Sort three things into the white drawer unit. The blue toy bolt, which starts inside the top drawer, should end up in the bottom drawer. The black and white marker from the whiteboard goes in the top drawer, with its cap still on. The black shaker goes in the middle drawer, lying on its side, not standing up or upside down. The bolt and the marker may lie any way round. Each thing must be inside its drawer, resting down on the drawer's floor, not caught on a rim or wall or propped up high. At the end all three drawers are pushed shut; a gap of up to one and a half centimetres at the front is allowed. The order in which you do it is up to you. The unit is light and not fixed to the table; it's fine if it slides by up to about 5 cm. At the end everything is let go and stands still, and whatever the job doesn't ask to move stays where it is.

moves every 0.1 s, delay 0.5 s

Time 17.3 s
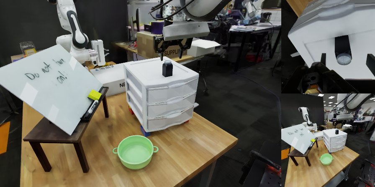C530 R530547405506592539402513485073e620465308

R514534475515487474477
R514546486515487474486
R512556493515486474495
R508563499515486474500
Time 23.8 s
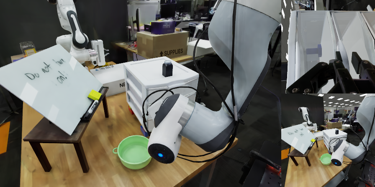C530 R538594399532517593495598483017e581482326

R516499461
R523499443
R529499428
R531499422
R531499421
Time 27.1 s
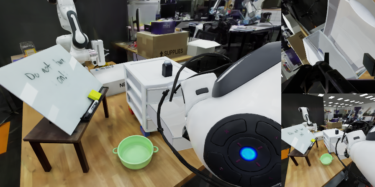C530 R540567353518555582443574464064e627465294

R496476578488502525500
R494475575488503524500
R493477573487503524500
R493484562489503519500
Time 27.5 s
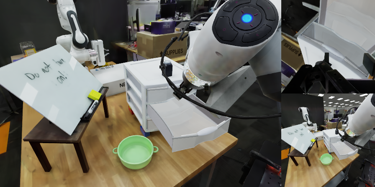C530 R537559375501569572423547457064e638466293

R494491553491502514500
R496500537495501506500
R498506524497501501500
R499510515498500498500
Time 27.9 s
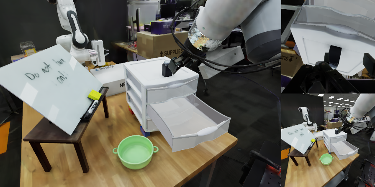C530 R535550395480575563412515454064e641466295

R500510511498500497500
R502510511499500496500
R503509512499500496500
R503509511499500496500
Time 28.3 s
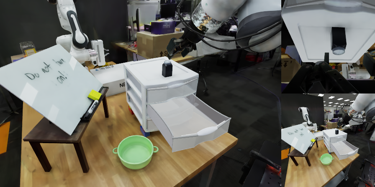C530 R533545405469575559410498456064e640466299

R502507508499500497500
R501504504
hold
hold
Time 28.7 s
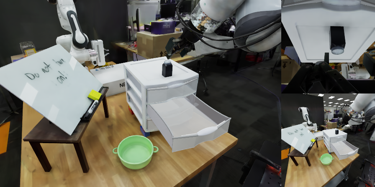C530 R533546406470575558410498456064e639465301

R502498499
R503498499
R503499499
R502499498
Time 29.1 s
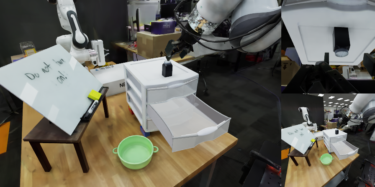C530 R533548409471577557411500455064e637465302

R502499498
R502499498
R502499498
R502499498
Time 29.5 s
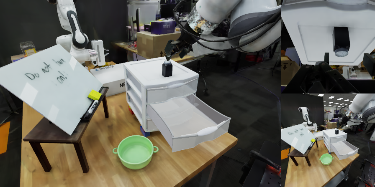C530 R533548409471577557410500455064e637465303

R501500498
R501501498
R501501498
R501502498
R501502498
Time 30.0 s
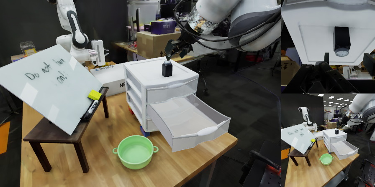C530 R533547409472577558410500456064e637465302

R501501498
hold
hold
hold
hold
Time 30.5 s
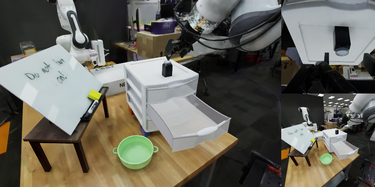C530 R533547409472577558410500456064e637465302

hold
hold
R497507506
R494514511
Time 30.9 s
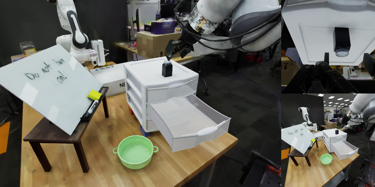C530 R533547408472577557410500456064e637465302

R490525518
R486533526
R484533529
R483530530
R483524529
R483520527
R486513522
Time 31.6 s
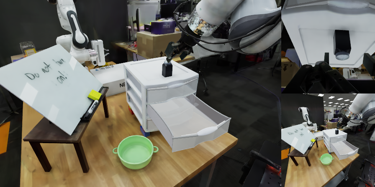C530 R533552409472578557411501455064e634465304

R488508517
R490504514
R492502511
R493501510502501502460
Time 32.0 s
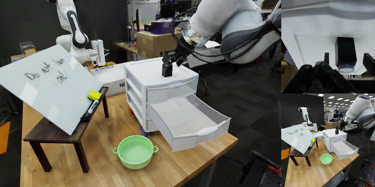C530 R531560414472578556411501455064e627465309

R493501510502501502460
R494502509501501502460
R494503506500501501460
R496502503500500500460
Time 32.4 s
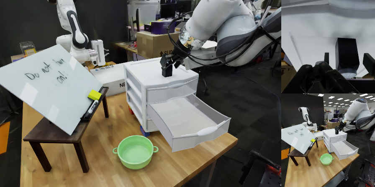C530 R530561416473578556411501455064e624465312

R498502500500500500463
R500502499500500500464
R501502498500500500464
R501502498
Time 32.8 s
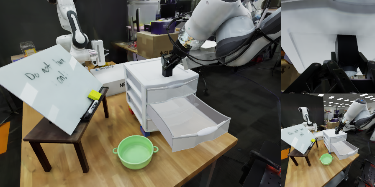C530 R529561419472577558410500456036e623465313

R501502498
R501502498
R501502498
R501502498
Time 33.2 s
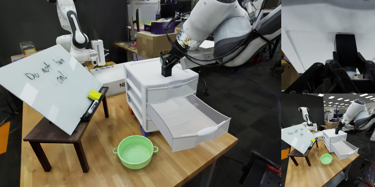C530 R528561419472576558410500456036e622465314

R501502498
R501502498
R501502498
R501502498
R501502498
R501502498
R501502498
R501502498
R501502498
R501502498
R501502498
R501501498
R501490498
R501478498
R502460498
R502442498
R506441494501498497490
R510447490501496495490
R518466479499490488490
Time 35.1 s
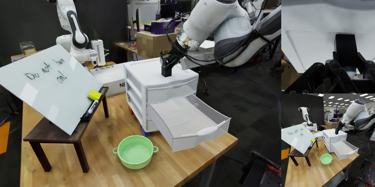C530 R528561419471576558410499456036e622465313

R523482471497485482490
R529497460494481477490
R533505453493478475490
R534511451493477475490
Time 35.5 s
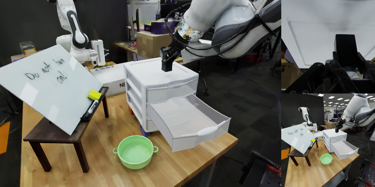C530 R528552417472577557410501456036e627465309

R532515451492476475490
R527516458492476475490
R521515464492475475490
R515515471491475475490
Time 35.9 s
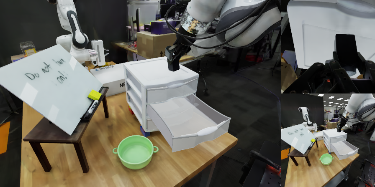C530 R535553407483585550420518443036e633465305

R511516475491476474490
R506519478491476474490
R502522481491476473490
R499522485491476473490
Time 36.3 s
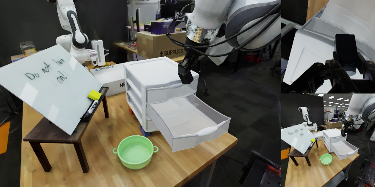C530 R544563394498591542442533425036e637465303

R497520489492477473490
R494517494492477473490
R493515498493477472490
R492514503493476472490
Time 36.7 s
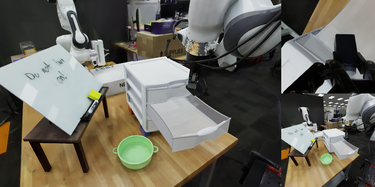C530 R550572385515592535471538412036e634465305

R491515507493476472490
R489514511493476472490
R488512515493477472490
R486510518493477471490
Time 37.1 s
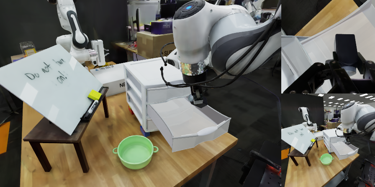C530 R553583379533589533502534406036e623465309

R485509520493477471490
R484507518494480475490
R484505516495482478490
R485507514497488486490
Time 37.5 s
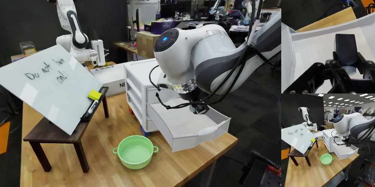C530 R554591379548580536532522408036e609467313

R486509513498493492490
R487511512499497496490
R487512511
R485506511
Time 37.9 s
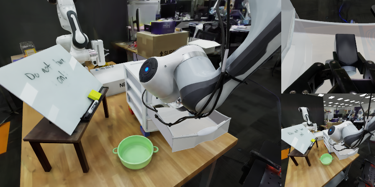C530 R555598382560568542554505416036e596472316

R485500511
R485499509500499502518
R486500508500499502518
R486500507500499502518
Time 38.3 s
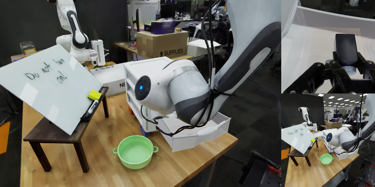C530 R555604383563564544558499419036e590475318

R486499508500499502512
R488496508
R491494506
R495495503
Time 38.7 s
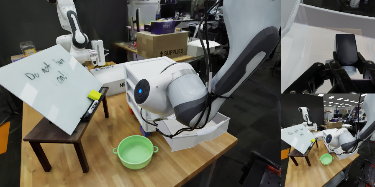C530 R555605383563563545559499419042e588476319

R498497501
R500498499
R501499498
R501499498
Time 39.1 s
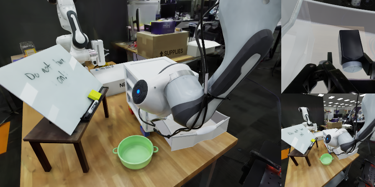C530 R552605385562564545559500419054e587477319

R502499498
R502499498
R502499499
R502499499
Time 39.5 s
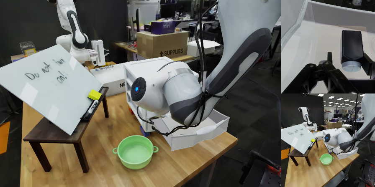C530 R551605386562564546560500420054e587477319

R502499498
R502499498
R502499498
R501488497
R500477496
R498457488503501503500
R496440480506502505500
R497432464513503511500
R499431451519504516500
R505447434523504520500
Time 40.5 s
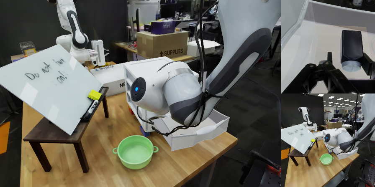C530 R551604386562564546560500420054e588476318

R509462425525504521500
R513485422525504519500
R514501423523504518500
R515516426522504516500
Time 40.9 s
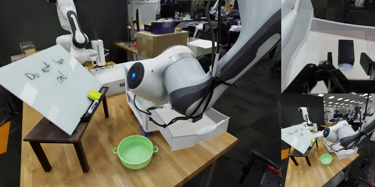C530 R547587379558564551558511419054e598471313

R514525429520505516500
R514530440520505516460
R512532449521506516460
R512532469523506518460
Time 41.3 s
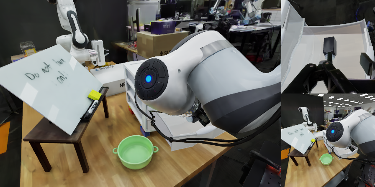C530 R548579356547561564552539424054e610466305

R511532483526507519460
R510531504528506521467
R509530518530505522476
R507527526529504522486
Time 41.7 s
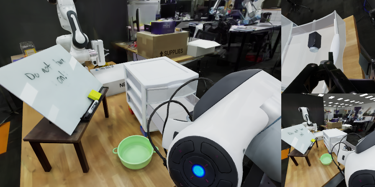C530 R552587335540555574542560432042e609467300

R506524527527504521495
R502518530520503515500
R499513532514501510500
R491506541509500507500
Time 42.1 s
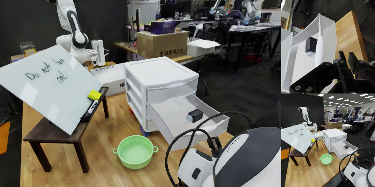C530 R556596332535542583524582448005e599470297

R485502550507500506500
R478501560506501507500
R473503566506501508500
R468505570505501508500
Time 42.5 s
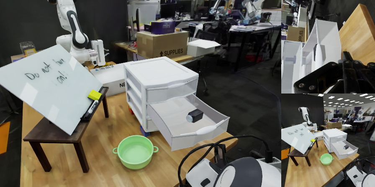C530 R560603341533529590510593466000e588475297

R466507571506501507500
R465508572506501507500
R464509572507501507500
R465509568506501507500
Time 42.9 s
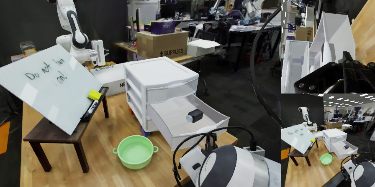C530 R556601357532524592506596473000e584477300

R467510564506500507500
R471510553504500506500
R474510544503499504500
R477510536502499503500
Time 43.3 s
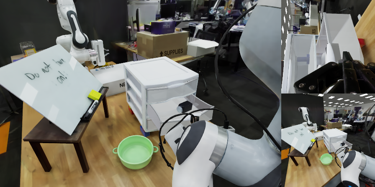C530 R549601378532520592501598478000e580480307

R479509531501499503500
R483509522
R486509515
R489509510
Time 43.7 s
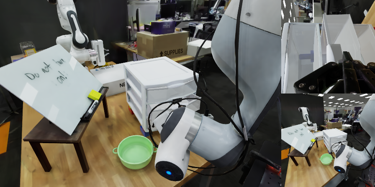C530 R542601394533517593497598483000e575484312

R490508507
R492509494
R493510482
R495514468499498500538
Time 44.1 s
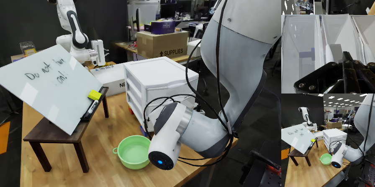C530 R540601400534517593495599484000e572486314

R498517457500498500538
R503527466501500501535
R507535479502501501526
R508529503502501501518
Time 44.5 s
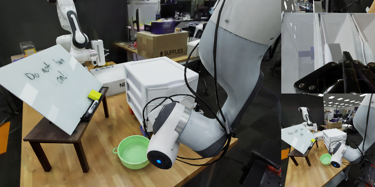C530 R539602400533517593495599484000e572487314

R506522521502502501509
R501512529
R497507533
R496506524
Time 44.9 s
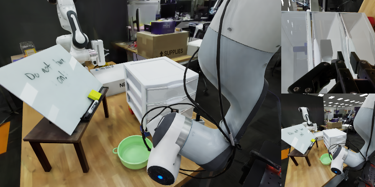C530 R537608390530519593496598481029e569489312

R496506513
R496506505
R496506501
R496506500
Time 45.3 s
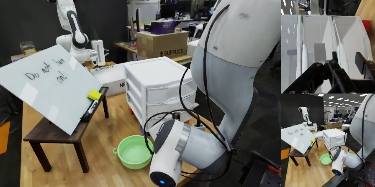C530 R539612396532517593497599483038e566493313

R497505500
R498504500
R499502500
hold
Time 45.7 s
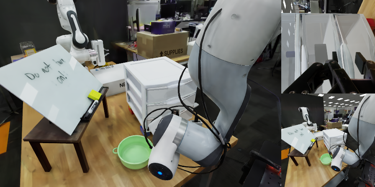C530 R539612399532517593496599483038e566494315

hold
hold
hold
hold
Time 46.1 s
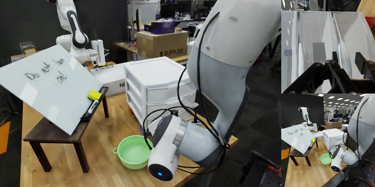C530 R538614399531517593496598483038e565494315

hold
hold
hold
R500499500500500500462
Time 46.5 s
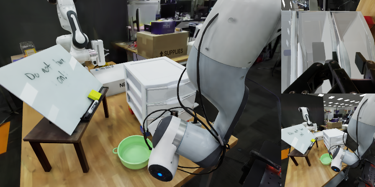C530 R538614399531518593495598483038e565494315

R500499501500500500462
R500499501500500500465
R500499501500500500474
R500499500500500500483
R500499500500500500488
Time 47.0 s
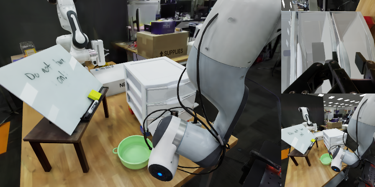C530 R538614399531518593495598483035e565494316

R504499490500500500488
R508499479500500500488
R516499459
R523499440
